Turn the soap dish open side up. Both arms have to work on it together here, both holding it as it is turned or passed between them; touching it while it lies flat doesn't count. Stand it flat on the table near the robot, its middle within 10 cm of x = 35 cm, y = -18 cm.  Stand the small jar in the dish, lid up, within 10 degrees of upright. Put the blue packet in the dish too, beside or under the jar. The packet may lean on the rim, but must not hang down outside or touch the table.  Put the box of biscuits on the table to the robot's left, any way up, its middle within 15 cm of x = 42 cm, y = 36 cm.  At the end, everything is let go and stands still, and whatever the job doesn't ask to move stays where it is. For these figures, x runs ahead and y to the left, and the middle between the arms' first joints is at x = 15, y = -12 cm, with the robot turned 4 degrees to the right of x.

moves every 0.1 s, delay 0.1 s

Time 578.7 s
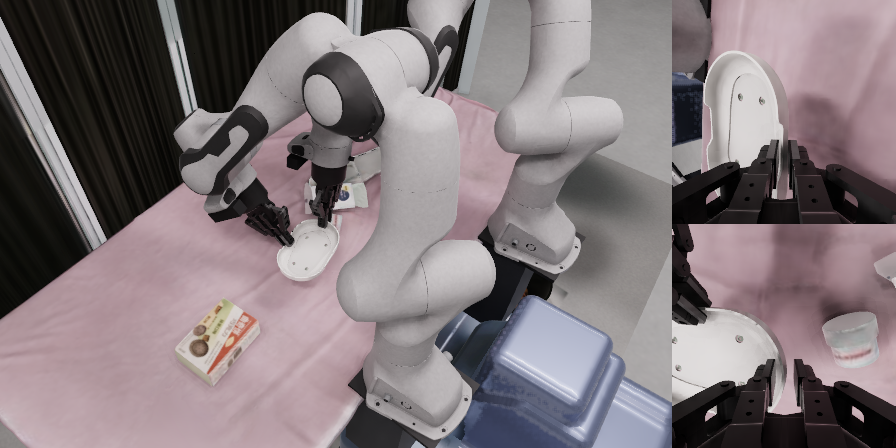C550 R493745456493597478542523588013e585626520 L473747443556578472430563535008e511616412

R500501501501501500492
R500500501500501500492 L499500498
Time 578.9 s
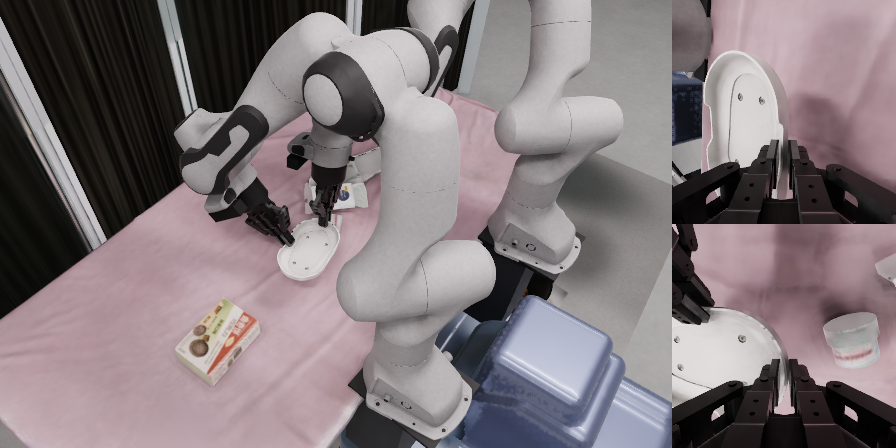C550 R493745456493597478542523588008e585626520 L473747444556578472430563535008e511616412

R500500501500501500492 L499500498
hold
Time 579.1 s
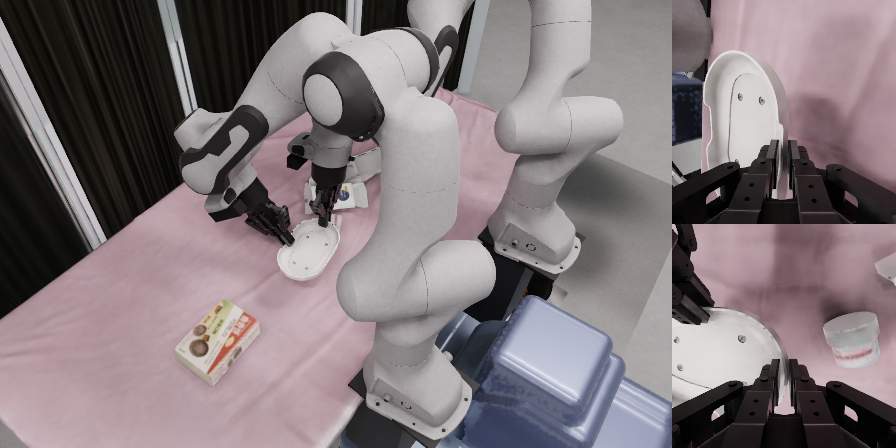C550 R493745456493597478542523588008e585626520 L473747444556578472430563535008e511616412

L499500498500500500520
L499500498500500500520
